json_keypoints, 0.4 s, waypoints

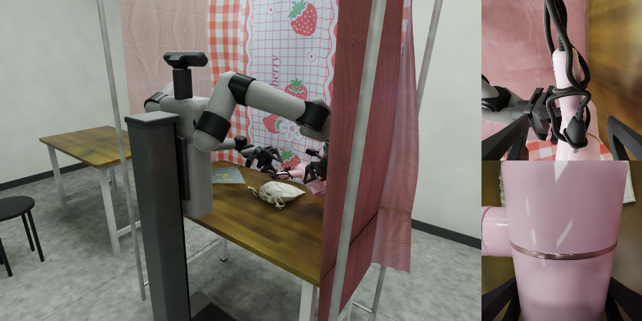R 442 -260 135, -2 54 -84, 93 -30 -21, 66. L 362 -140 195, -14 -95 -29, 6 29 -96, 67. Camera -639 -755 651, 73 60 -34, 64 -77 0
{"right": {"points": [444.3, -323.9, 236.8, 402.2, -246.9, 144.3, 482.2, -272.4, 126.5]}, "left": {"points": [378.8, -26.1, 230.2, 365.1, -127.3, 153.6, 359.6, -152.1, 236.6]}}

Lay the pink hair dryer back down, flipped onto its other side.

{"right": {"points": [438.6, -325.2, 233.8, 415.4, -256.7, 135.5, 457.2, -269.3, 126.9]}, "left": {"points": [381.2, -3.2, 237.1, 367.7, -103.9, 159.6, 362.2, -129.5, 243.5]}}
